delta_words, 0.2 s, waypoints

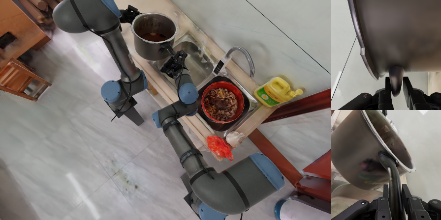R 40 793 475, -19 46 87, 62 -63 47, 20. L -133 885 792, 100 -2 -1, 2 98 -21, 19. Camera 1819, 0 97 22, 100 0 0

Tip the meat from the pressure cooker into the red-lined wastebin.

R left 4 down 12 away 11 tipaway 2 ccw 1 close 20 L left 14 up 1 away 11 tipaway 2 ccw 2 close 19
